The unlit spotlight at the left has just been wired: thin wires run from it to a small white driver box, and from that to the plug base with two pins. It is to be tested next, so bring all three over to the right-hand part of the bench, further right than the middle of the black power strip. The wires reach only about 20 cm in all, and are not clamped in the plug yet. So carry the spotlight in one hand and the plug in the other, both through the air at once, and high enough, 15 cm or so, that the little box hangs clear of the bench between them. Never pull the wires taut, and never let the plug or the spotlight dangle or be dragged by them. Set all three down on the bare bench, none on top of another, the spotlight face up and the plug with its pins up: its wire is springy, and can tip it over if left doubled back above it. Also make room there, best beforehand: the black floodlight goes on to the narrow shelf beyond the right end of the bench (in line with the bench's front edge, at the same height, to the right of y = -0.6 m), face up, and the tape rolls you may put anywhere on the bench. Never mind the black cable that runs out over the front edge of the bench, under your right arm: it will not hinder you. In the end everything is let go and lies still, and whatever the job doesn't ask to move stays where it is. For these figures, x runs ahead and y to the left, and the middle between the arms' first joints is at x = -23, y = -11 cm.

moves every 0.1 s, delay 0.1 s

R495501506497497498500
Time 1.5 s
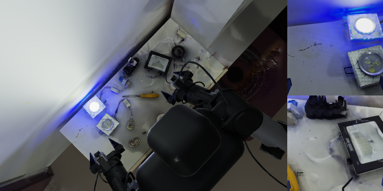C582 R528845312435561544555498583104e623777249 L450840238450555567579498561103e526780144

R491503513494494496500
R488500521494492494500
R490501522493492493500
R492501523493493492500
R495503524493494490500
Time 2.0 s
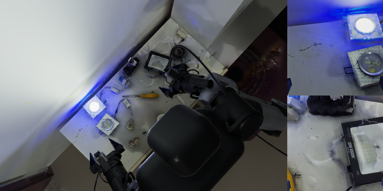C582 R523847319438574527545506589104e623783273 L450840238450555567579498561103e526780144

R497503525493494488500
R500503526494494487500
R503503525495494487500
R504503521496496489500
R503502518498497491500
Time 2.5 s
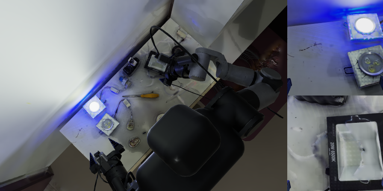C582 R524849328452587512538508592104e615784297 L450840238450555567579498561103e526780144

R504503513498497492500
R504503510499497493500
R504502508499498494500
R503501506499499495500
R503501506499499496500
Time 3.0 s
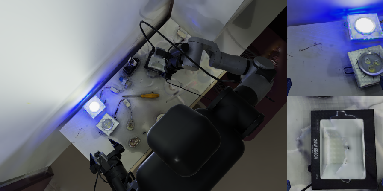C582 R526850334464593508534506594104e608783308 L450840238450555567579498561103e526780144

R503502505499499496500
R503502506499499496500
R502501505499499496500
R502501503
hold
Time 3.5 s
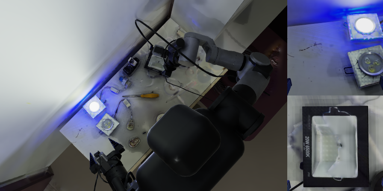C582 R526850336469595506533505594104e605782311 L450840238450555567579498561103e526780144

hold
hold
R497507501
R493513502
R487520503
R485524504
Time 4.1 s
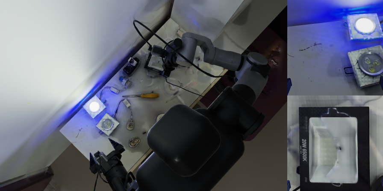C582 R524855337470595506533505594104e602784311 L450840238450555567579498561103e526780144

R485525503
R486524503
R489518503
R493512502
R496505501501500501460
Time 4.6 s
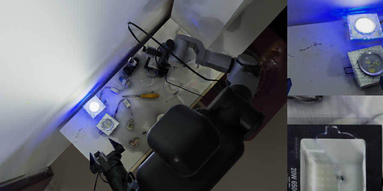C582 R519865338470595505533505594104e596789311 L450840238450555567579498561103e526780144

R498501500500500501460
R499500500500500500460
R499500500500500500460
R499500500500500500460
R499494500
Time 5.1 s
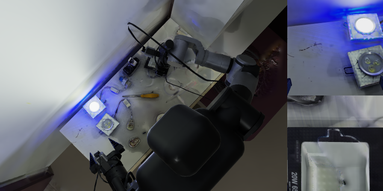C582 R518865338469595506533505594097e596789311 L450840238450555567579498561103e526780144

R499489500
R499480501
R501474504
R503471507
R505470509
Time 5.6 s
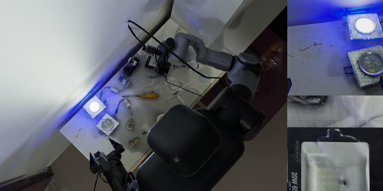C582 R519857338470595505533506594097e597787313 L450840238450555567579498561103e526780144

R502481507
R499492504
hold
hold
R506499498500505500490
R514499497500510500490
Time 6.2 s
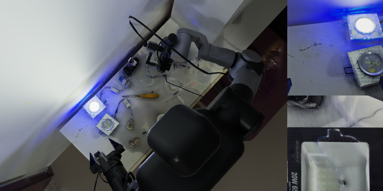C582 R521852340470595506535505594097e599784314 L450840238450555567579498561103e526780144

R523500496500515500490
R527499495501518500490
R529499494501519500490
R529499493500519501490
R529499494500519501490
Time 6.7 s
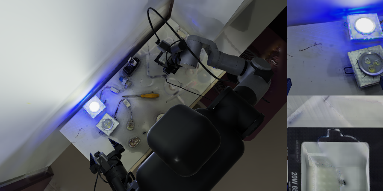C582 R534852338473595516564505577097e609785304 L450840238450555567579498561103e526780144

R529499494500519500490
R529499494500519500490
R529500494500520500490
R530500494500520500490
R529499494500519500490
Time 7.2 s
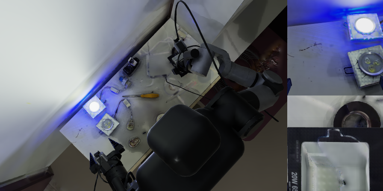C582 R548852335480595523585505553097e617785293 L450840238450555567579498561103e526780144

R530499495500519500490
R530499495500519500490
R530499496501520500490
R530499496501520500490
R531499497500519500490
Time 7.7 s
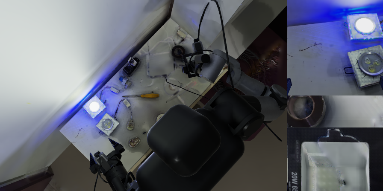C582 R564852332490595530598505517097e622784278 L450840238450555567579498561103e526780144

R532499499500519500490
R532499501500520499490
R532500502500520499490
R532499506501520500490
R535500508500520500490
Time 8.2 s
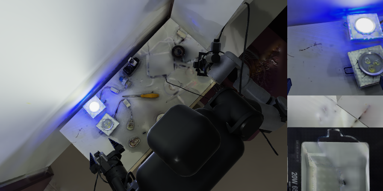C582 R580852333501595531598505481096e623783269 L450840238450555567579498561103e526780144

R534500512500519500490
R534500514500519499490
R532499518500517499490
R529499522500515500490e503498512
R527499526501513500490e503496517
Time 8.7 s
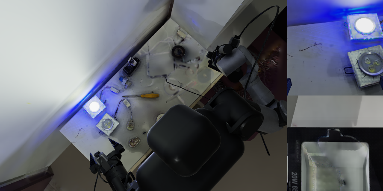C582 R596852340511595528588505452096e623784269 L450840238450555567579498561103e526780144

R527499527501512500490
R525501527501512500490
R525502527501512500490
R515501517500507500490
R511508512500505500490
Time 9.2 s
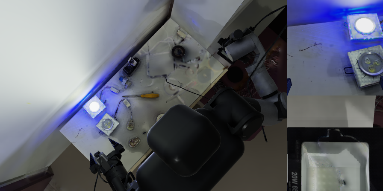C582 R607853351516595527578505437096e623783276 L450840238450555567579498561103e526780144

R509516510500505500490
R510517510500505499490
R504509505
R501508502
R500510502
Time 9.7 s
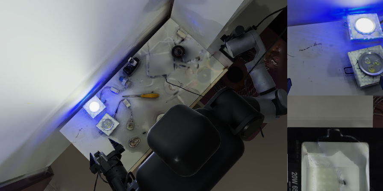C582 R610858355518595526573504432096e621785279 L450840238450555567579498561103e526780144

R500511501
R500509501
R501507501
R500506500
R500506500
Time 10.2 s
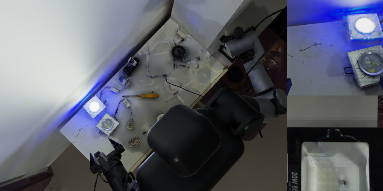C582 R611863355518595526573504432096e620786280 L450840238450555567579498561103e526780144

R500506501
R500505501
R500503501
R500502501500500500514
R500501501500500500508
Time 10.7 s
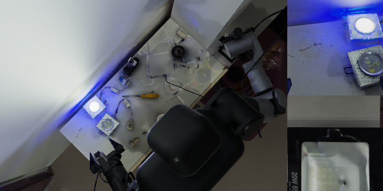C582 R611865355518595525573504432097e620787279 L450840238450555567579498561103e526780144

R500500501501499500507
hold
hold
hold
hold
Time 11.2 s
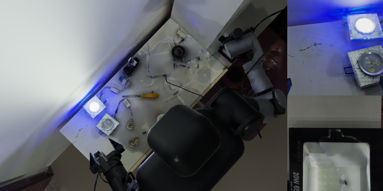C582 R611865355518595526573505432103e620787279 L450840238450555567579498561103e526780144

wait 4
R500490499
R499480498
R495471495
R491467492
R493476495
R488489489
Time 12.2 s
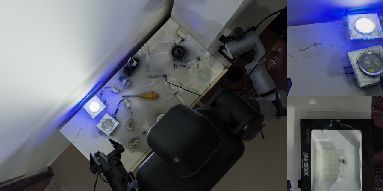C582 R608854353518595526574505433103e622785277 L450840238450555567579498561103e526779144

R480496479 Le494499495
R474499473499500501495 Le493499495
R475499474499500501495e502499490
R475499474500500500495e503497492
R476499473
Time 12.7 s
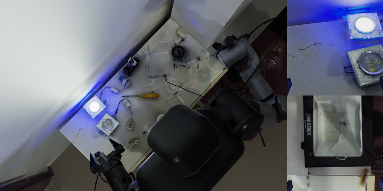C582 R598852342517595526573506432099e622785273 L450840238450555566579498561103e525779143

R474499474499499500500
R473500474497499501500
R471500476497498502495e500500505
R471499477496497502495e502498510
R472499477494496502494
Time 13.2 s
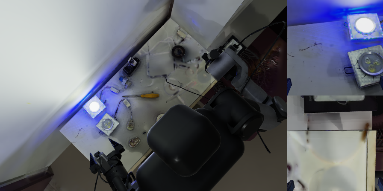C582 R584852328516596523574504433093e620787272 L450840238450555566579498561103e523779142

R471500479494496502500 Le494499496
R470500480493496502500e496502521 L500501502499503499500e483499490
R469500480492496503500e497500526 L501502504498507499500
R470499482492494503495 L499503504498510499500
R469499482491494503495 L498504504497511499500
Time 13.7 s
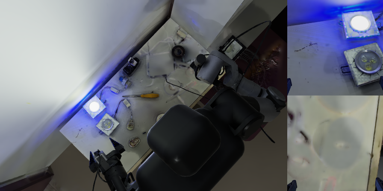C582 R568851318510599511579499439088e617788282 L451840240457557570584498554103e514779139

R469500483490494502494e487503531 L497505504496512499500
R469500483489494502500e488497538 L498505505496512498500
R470500486488492502500 L497505504495512499500
R469500486488492502500 L497505504496512499500
R470500486489493501495e478500532 L497505505496513499500
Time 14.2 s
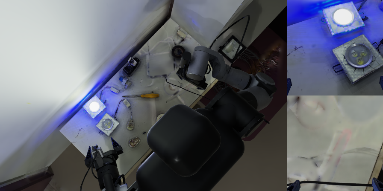C582 R552851309505599491586492450082e609790296 L451842243475563574594498534103e491776134

R470500485489493501495 L498505505496513500500
R469501485490492501495 L498505505496512500500
R469501484490493501500e473500523 L498506504495512500500
R470500483491493501500e474498522 L497505505495513500500
R471500485493494501500 L498504505496513500500
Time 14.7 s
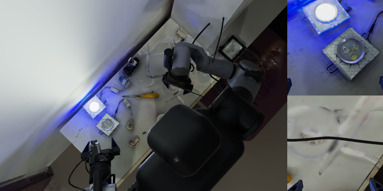C582 R536851300505596474592486464076e595791307 L451845245493568573599498511103e468769136

R470500483494495501495 L497505505496512501500
R470500482494495501495e472499514 L497506504496512501500
R471500481495495501495e474495516 L497505505496512501500
R473501484497495501500 L496505504495512501500
R472501481498496501500 L497505505496512501500
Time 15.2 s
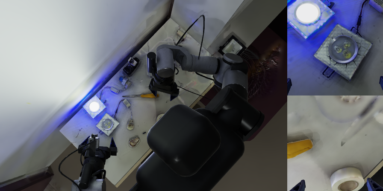C582 R521851291505594465595486474070e582791313 L451847248509573568599498488103e451762144

R471501480498497502500 L496505504496512502500
R471501480499497502500e475494509 L496506504496512502500
R472501481500498502500e476491512 L496506504495512502500
R474501482502498502495 L495506504495512502500
R473501480502499502495 L497504505496512502500
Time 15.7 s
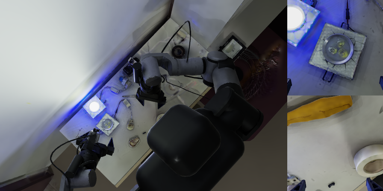C582 R508852281502593464597489478069e570791315 L451849251521577560595499468103e442760153

R472500479502499503500 L496505504496511502500
R472501479503499503500e476495501 L497505504496511502500
R484501487e485491508 L496504502497506501500
R487500490502499502500 L497503502498505501500
R485501491 L498505501497507502500
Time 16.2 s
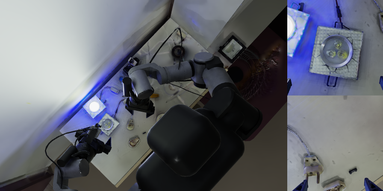C582 R495852272498595468598495479065e559791313 L450850253530580552587500451103e439763160

R483500487502500502500 L497504503497507502500
R491501494 L497502501498504501500
R493501494501500501495e492495503 L497502500499503501500
R491500494501500501495e491494503 L498503499498503501500
R493501496 L498503500498503501500
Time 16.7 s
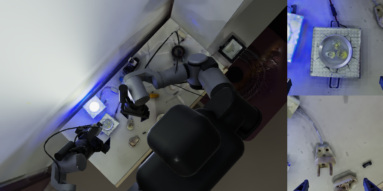C582 R489852267495595470598498479061e554790312 L450852254533582546581500441103e438765164

R494501496 L498502500
R494501497 L498502500499501501500
R495500497501500501500 L498502499499502501500
R496500497 L497502499
R496500496 L497503499498501501500
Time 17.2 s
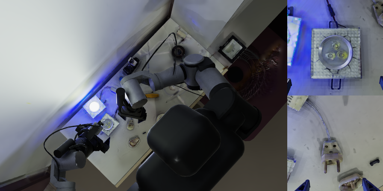C582 R486852265495596471598499480060e551790311 L450852255534583544578501438103e437766166

R495500497 L498503499
R497501499e496495503 L498502499499501501500
Re498496504 L498502498
R501501502 L498501498
R501501502 L499501499
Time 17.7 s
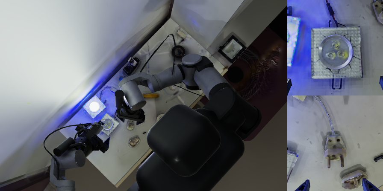C582 R485852264494595471598500480060e549789311 L450852255534584543577501437103e437766167

R501501502
R501500502
hold
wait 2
R500507499501499500500 L501506502
R499513497 L503513504
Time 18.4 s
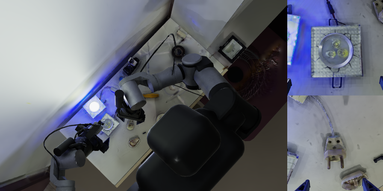C582 R485853264494596471598500480060e549789311 L450853255534584542578501437103e437767167

R499520494500497500500 L506520506
R499524493499496500500 L507524508
R500524494 L507524507
R500522494500498500500 L506522506
R500516495 L504516505
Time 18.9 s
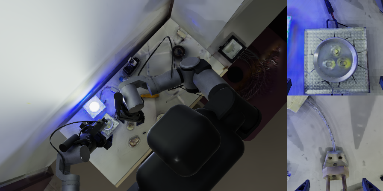C582 R484863262496596471599500484060e548791308 L453863258534584542577500437103e439773171

R500511496 L503511503
R499505498500500500460 L501505501500500500460e498499504
R500502498500500500460 L500502500500500500460e497497503
R499500498500500501460 L498500501500500500460
R499500499500500501468 L499500501500500500460
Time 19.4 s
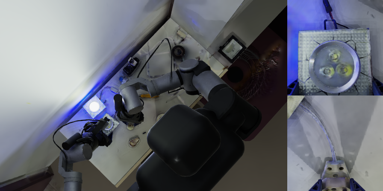C582 R484866261496596472599500485032e548792307 L454867259534584542577500437081e440776173

R500501499500500500468 L499500500500500500460
R501501499500500500482 L500500500500500500460
hold
hold
hold
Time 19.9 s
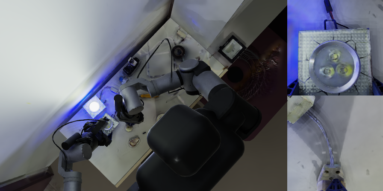C582 R484866261495596471599500485000e548792307 L454867259534584542577500437082e439774173

R500493500 L500492500
R500485500 L500484500
R499471500 L500470501
R498461500 L499460503
R498455500 L500454504
R498453501 L501452504
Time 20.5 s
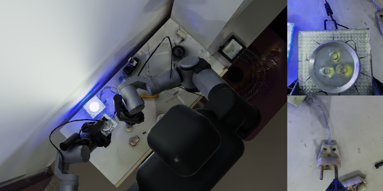C582 R485852261496596471599499484000e547788311 L454853259534584541578499437082e436768171

R501452504 L505452506
R505453506 L508453509
R511456510e500476525 L514455512
R514457512e503471529 L516457514
R508475509 L511474509
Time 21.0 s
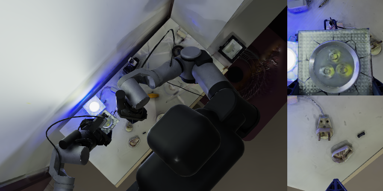C582 R489832264496596471599499484000e546782317 L458833262534584541578499437082e433759170

R501491502 L503490504
hold
hold
hold
hold
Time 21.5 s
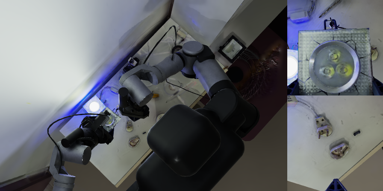C582 R490828265495596471599500484000e547778321 L459829263534584542577500437082e432757171

hold
hold
hold
R499505499500498500540 L499507500
R497510499500497500540 L498516499
R494517498499496500540 L497528497
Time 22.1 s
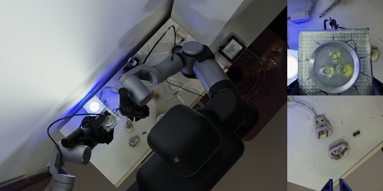C582 R490830265496596472599500487029e546778321 L459831263534584542577501436082e432759171

R493520497499495500531e493495501 L496534495
R494523497500494499517e492494500 L495536495
R494523500501494499507 L495536495
R493522498500494500500 L495536495
R493522497500494500500 L495536495
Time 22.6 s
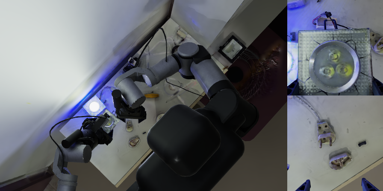C582 R487839264499596471600500497059e543778319 L457846262534584542577501436082e435765171

R494521497500495500500 L495533496
R495517498500496500500 L496529496
R496514499500497500500 L497523496
R497508499 L499514497
R497507499500499500500 L499512498
